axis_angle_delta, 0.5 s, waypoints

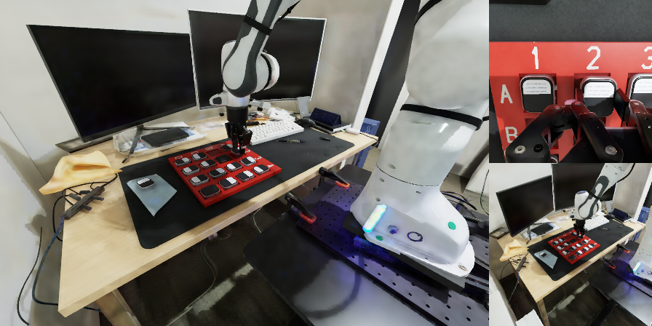R 477 38 39, -3 -1 -100, -99 13 3, 40. Camera -3 475 368, 61 -60 -52, -70 -72 1

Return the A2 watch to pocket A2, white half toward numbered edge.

position: 0.4 0.1 -0.6; rotation: 0.34 -0.88 0.34 1.7; gripper: 2.8
